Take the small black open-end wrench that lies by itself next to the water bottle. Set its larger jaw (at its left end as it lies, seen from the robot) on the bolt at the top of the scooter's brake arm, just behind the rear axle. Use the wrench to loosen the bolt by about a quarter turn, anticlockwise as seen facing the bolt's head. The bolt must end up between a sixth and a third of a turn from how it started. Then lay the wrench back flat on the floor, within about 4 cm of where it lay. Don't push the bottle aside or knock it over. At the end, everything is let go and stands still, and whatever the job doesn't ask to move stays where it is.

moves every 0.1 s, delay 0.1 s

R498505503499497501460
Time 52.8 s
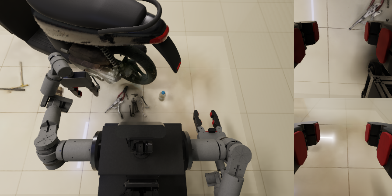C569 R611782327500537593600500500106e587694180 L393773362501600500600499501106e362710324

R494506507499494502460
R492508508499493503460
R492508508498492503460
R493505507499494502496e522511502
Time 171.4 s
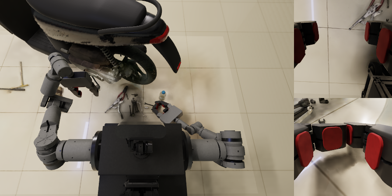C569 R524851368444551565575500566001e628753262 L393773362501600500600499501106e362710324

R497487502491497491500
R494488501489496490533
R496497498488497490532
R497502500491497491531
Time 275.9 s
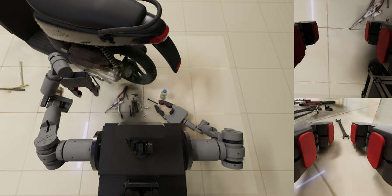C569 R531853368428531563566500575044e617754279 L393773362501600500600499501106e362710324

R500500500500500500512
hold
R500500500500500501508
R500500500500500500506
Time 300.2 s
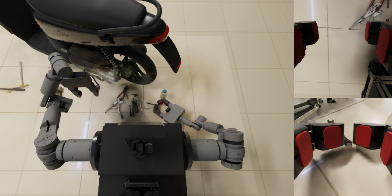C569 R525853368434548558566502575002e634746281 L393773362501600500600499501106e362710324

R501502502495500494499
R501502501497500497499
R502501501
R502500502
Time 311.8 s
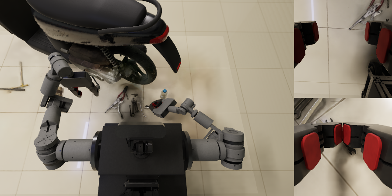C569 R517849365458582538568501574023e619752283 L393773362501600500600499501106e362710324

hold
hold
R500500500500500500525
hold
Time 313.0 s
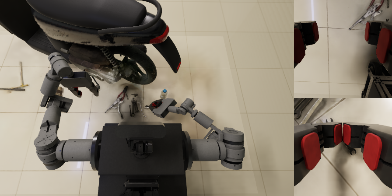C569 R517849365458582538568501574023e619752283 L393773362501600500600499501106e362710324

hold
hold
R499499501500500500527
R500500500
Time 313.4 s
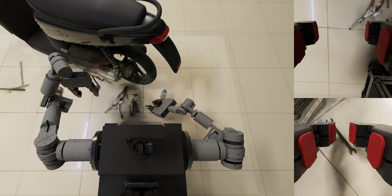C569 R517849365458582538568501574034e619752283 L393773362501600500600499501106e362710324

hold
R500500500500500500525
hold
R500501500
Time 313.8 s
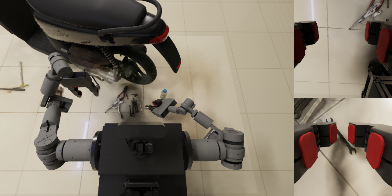C569 R517849365458583538568501574020e619752283 L393773362501600500600499501106e362710324

R500503500500500500525
R500503500
R500502500
R500503500500500500524e503496506
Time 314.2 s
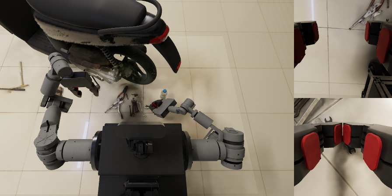C569 R518850365458583538568501574023e619752283 L393773362501600500600499501106e362710324

R500503500e503496508
R500503501
R500502501500500500524
R500502500500500500475
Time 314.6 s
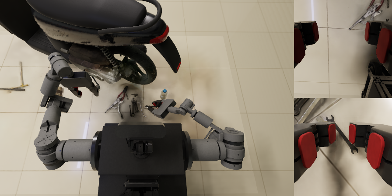C569 R517851364458583537567500574034e620751285 L393773362501600500600499501106e362710324

R500502500500500500481
R500502500500500500506
R500502500e502496506
R500503500500500500506e503496507
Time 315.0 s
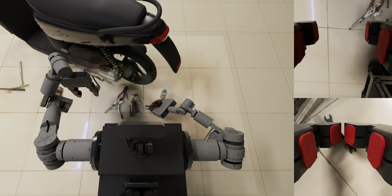C569 R518852364458583538567500574003e620751285 L393773362501600500600499501106e362710324

R500503501500500500506
R500502500500500500506
R500502500500500500506
R500502500500500500506
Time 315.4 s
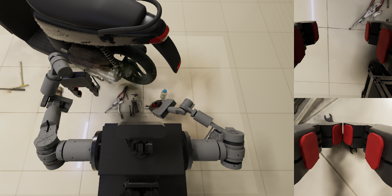C569 R518853365458583538567500574003e621750286 L393773362501600500600499501106e362710324

R500502500500500500506
R500502500500500500506
R500502500500500500506e502496506
R500501500500500500506e503496507
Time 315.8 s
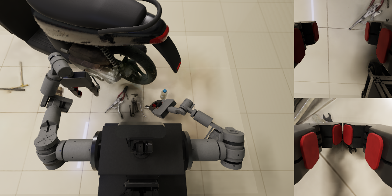C569 R518853365458583538567500574006e621750287 L393773362501600500600499501106e362710324

R499501500500500500506
R500502500500500500505
R500502500500500500506
R500500500
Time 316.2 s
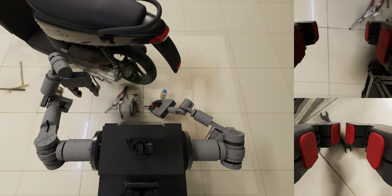C569 R517854365458582538567500574012e621749288 L393773362501600500600499501106e362710324

R500500500
hold
hold
hold
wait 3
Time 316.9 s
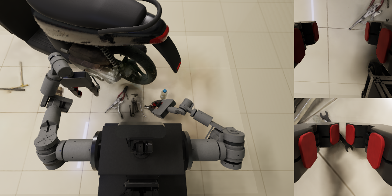C569 R517854365458583538567500574012e621749288 L393773362501600500600499501106e362710324

hold
hold
hold
hold
hold
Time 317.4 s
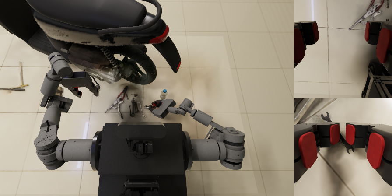C569 R517854365458583538567500574010e621749288 L393773362501600500600499501106e362710324

hold
hold
hold
R500500500500500500506
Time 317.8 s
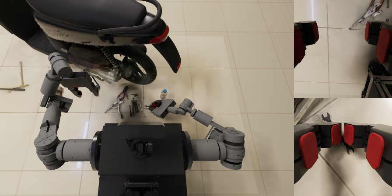C569 R517854365458582538567500574003e621749288 L393773362501600500600499501106e362710324

R500500500500500500506
R500500500500500500506
R500500500500500500506
R500500500500500500506
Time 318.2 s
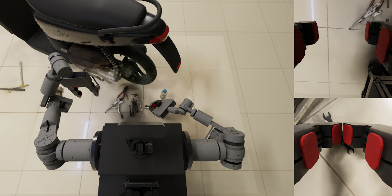C569 R517854365458582538567500574003e621749288 L393773362501600500600499501106e362710324

R500500500500500500506
R500500500500500500506
R500500500500500500506
R500500500500500500506
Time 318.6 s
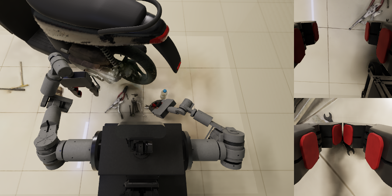C569 R517854365458582538567500574003e621749288 L393773362501600500600499501106e362710324

R500500500500500500506
R500500500500500500506
R500500500500500500506
R500500500500500500506
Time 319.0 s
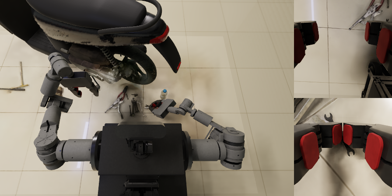C569 R517854365458582538567500574004e621749288 L393773362501600500600499501106e362710324

R500500500500500500506
R500500500500500500506
hold
hold
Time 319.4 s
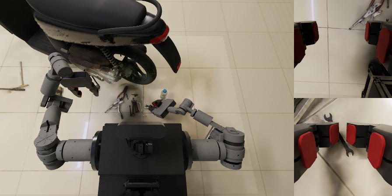C569 R518854365458582538567500574014e621749288 L393773362501600500600499501106e362710324

hold
hold
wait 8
R500502500
R500504500
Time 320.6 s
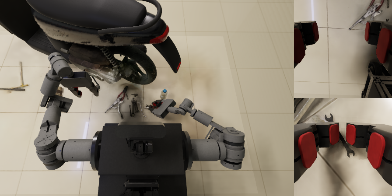C569 R518854365458583538567500574010e621749288 L393773362501600500600499501106e362710324

R499502501
R501508500500500499505
R501502506500502500500
R505507504499503499500
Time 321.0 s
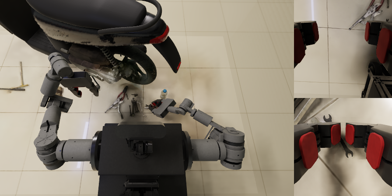C569 R517854367458582539568501573012e621749288 L393773362501600500600499501106e362710324

R502503505
R501500505500502500500e500497506
R506507505500503498506e497497508
R503503506500503498506
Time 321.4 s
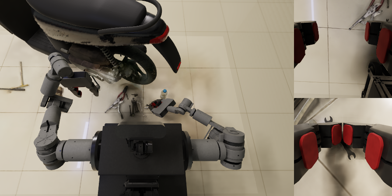C569 R517854369459582540571502570007e620749289 L393773362501600500600499501106e362710324

R502500505499503499500
R502499504
R503502503499504498506
R501501503499505498500
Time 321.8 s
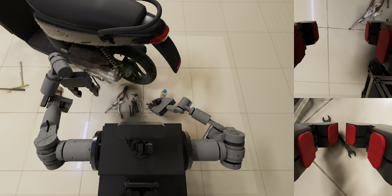C569 R518854371462583541574501567009e618749291 L393773362501600500600499501106e362710324

R502501504499505498500e493497510
R502507499497505497506e489496512
R501503500499502498506
R505503502499504498506
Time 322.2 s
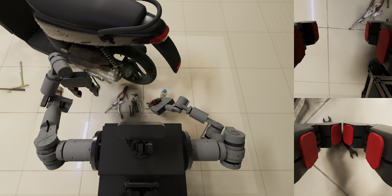C569 R518854372465584541578501563007e615748294 L393773362501600500600499501106e362710324

R504504502498506498506e491496511
R501501502497506498500e490493515
R501501504497507498506
R501501503497509498500
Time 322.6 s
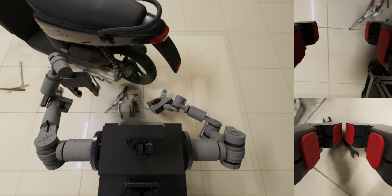C569 R518854373471586542582501557008e612747298 L393773362501600500600499501106e362710324

R500500502499506498500
R501500501498506498500e491490516
R504507498496509497505e485487521
R502503500497509497505
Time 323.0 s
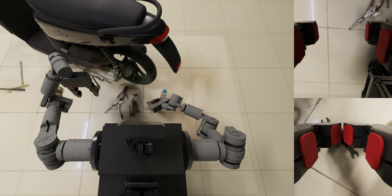C569 R518854374476588541588501548007e606745301 L393773362501600500600499501106e362710324

R503507497495512496506e475489517
R499502498495510498500e479484521
R501501497495512496505e472484520
R504500500497511497506
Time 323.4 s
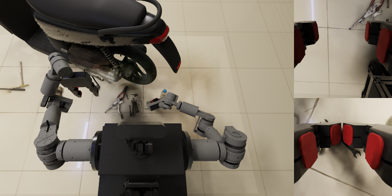C569 R518854374483590539593502536003e600742306 L393773362501600500600499501106e362710324

R500501500499509499506
R499502500499504500506
R499500500500501500506e498494506
R500499500e500495506
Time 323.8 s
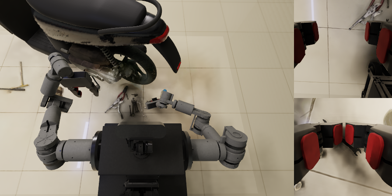C569 R518854374488591539597501526007e594739309 L393773362501600500600499501106e362710324

R501500500500500500505
R500500500500500500506
R500500500500500500506
R500499500500500500506
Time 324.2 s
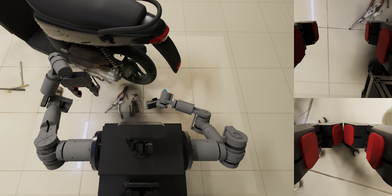C569 R518854374489591539597501526004e594738310 L393773362501600500600499501106e362710324

R500499499500500500506
R500499500500500500506
R500500500500500500506
R500500500500500500506
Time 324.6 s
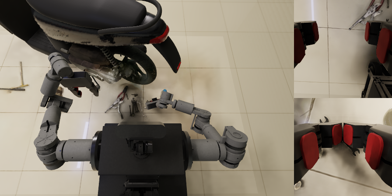C569 R518854374489591539596501526007e594738310 L393773362501600500600499501106e362710324

R500500500500500500506
R500500500500500500506
hold
hold
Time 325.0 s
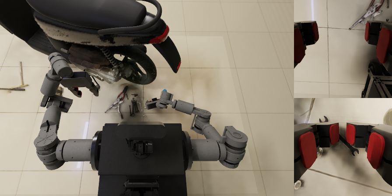C569 R518854374489592539596501526013e594738310 L393773362501600500600499501106e362710324

hold
hold
hold
hold
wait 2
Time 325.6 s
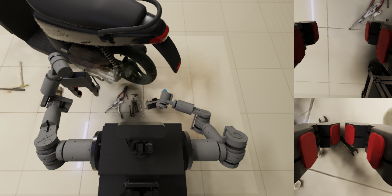C569 R518854374489592539596501526009e594738310 L393773362501600500600499501106e362710324

hold
hold
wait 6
R500500500500500500505
R500500500500500500506
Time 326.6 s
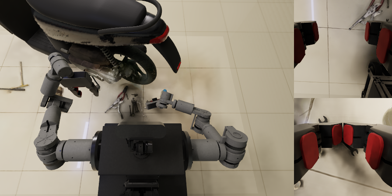C569 R518854374489592539597501526003e594738310 L393773362501600500600499501106e362710324

R500500500500500500506
R500500500500500500506
R500500500500500500506
R500500500500500500506
R500500500500500500506
R500500500500500500506
